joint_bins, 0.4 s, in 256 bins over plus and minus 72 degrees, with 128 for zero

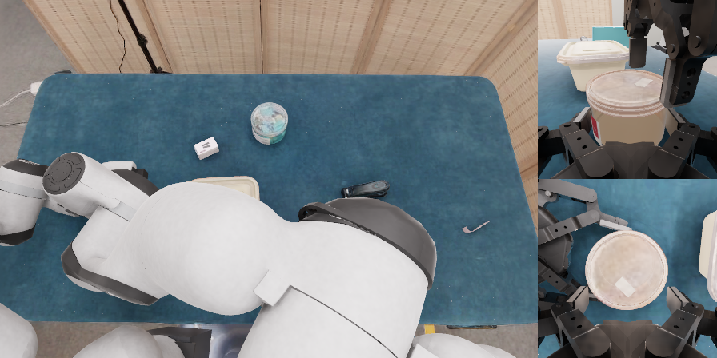R joints 54 33 8 -106 -8 137 16, 311 307 65, 0 -3 -100, 9 -100 3, 85. L joints 44 43 -4 -120 -37 92 122, 337 325 25, -16 -96 -23, -99 17 0, 78. Camera 143 3 845, 36 2 -93, 6 -100 0

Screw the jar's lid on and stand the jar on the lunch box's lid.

128 127 128 128 128 127 128 255 128 128 128 128 128 128 128 115
